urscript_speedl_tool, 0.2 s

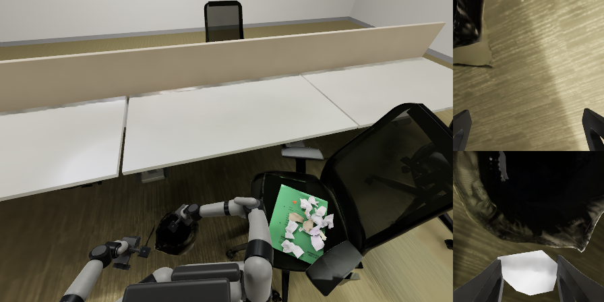R -236 1091 478, -17 98 11, -76 -20 61, 41. L -444 1006 265, 1 100 0, -11 0 -99, 89. Camera 1466, 0 73 68, 100 0 0

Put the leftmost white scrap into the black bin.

speedl(in_tool([0.045, 0.065, 0.115, -0.14, -0.03, -0.01]), a=5) # right
rq_move(255) # right
speedl(in_tool([0.000, 0.000, 0.000, 0.00, 0.00, 0.00]), a=5) # left
rq_move(3) # left
